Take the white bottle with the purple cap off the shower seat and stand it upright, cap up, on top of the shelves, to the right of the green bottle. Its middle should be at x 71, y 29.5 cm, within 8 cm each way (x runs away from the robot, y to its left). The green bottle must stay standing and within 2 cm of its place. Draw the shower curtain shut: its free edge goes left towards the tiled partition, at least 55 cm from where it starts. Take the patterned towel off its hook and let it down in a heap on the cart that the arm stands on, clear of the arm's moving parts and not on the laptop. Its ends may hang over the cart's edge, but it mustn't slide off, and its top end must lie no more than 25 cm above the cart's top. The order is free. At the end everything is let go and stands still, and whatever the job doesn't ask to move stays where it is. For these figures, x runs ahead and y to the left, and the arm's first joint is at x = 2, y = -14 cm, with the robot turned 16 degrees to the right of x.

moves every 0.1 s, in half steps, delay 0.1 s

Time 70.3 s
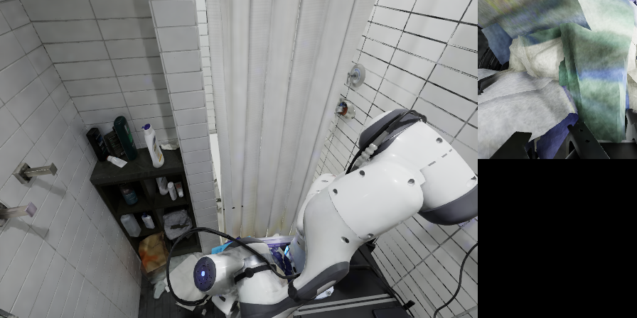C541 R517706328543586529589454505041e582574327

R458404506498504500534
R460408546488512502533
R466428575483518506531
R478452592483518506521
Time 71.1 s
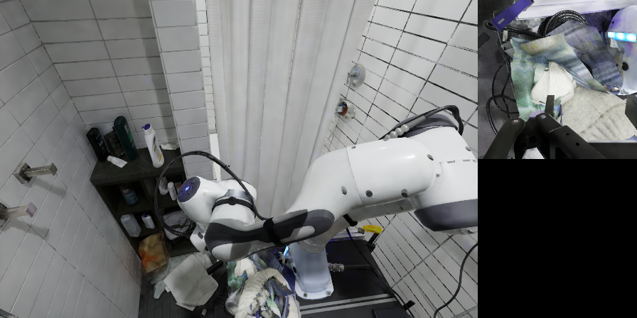C541 R504682347537593506593463494075e589576326

R497484535494506501500
R497482537494506501500
R500488530496504501500
R499492522496502501500
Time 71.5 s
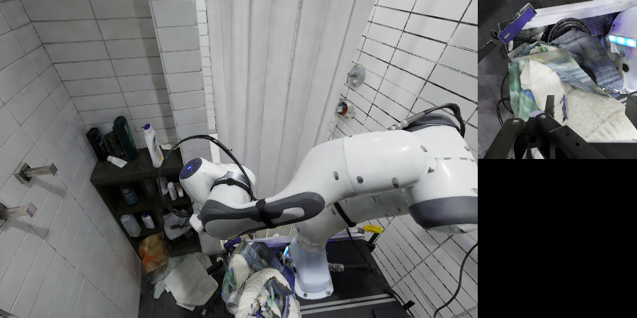C541 R502679352535594500593465491075e588576326

R501492520
R501492522498502498500
R502494518498502498500
R502494518
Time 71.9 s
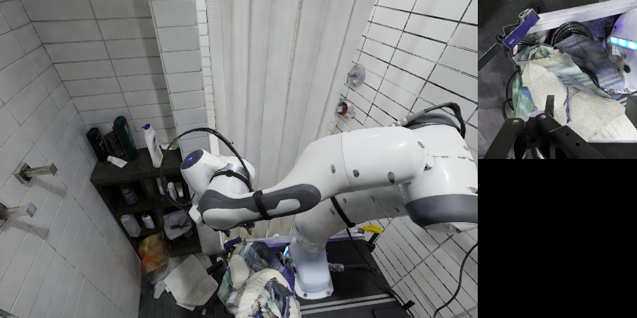C541 R501678355534594497594466489075e587575326

R502494518498502498500
R504496514
R507500509
R507502505
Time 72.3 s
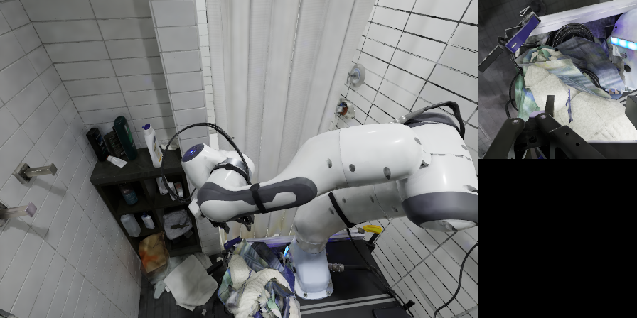C541 R500677357533594495594467488075e587575327

R507502505
R507502505
R507502505
R505500503
hold
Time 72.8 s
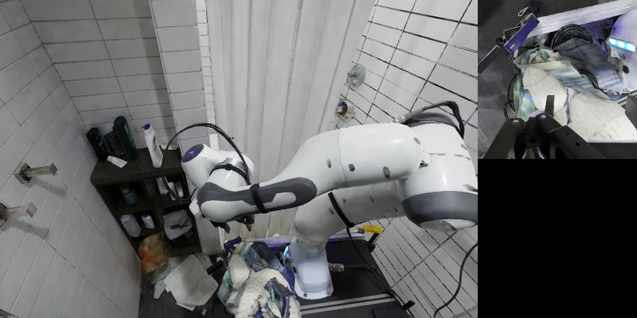C541 R501677357534594496593466489075e586575327

hold
hold
hold
hold
